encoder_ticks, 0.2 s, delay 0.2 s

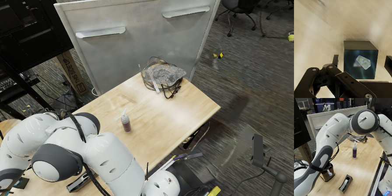R joints 3 44 45 -100 -38 127 26, 490 444 39, -1 1 -100, -60 80 2, 76. Camera 7 -6 946, 42 -35 -84, -64 -77 0
2086,2547,2556,916,1618,3498,2344,76

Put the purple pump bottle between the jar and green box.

1960,2357,2632,810,1745,3457,2355,76
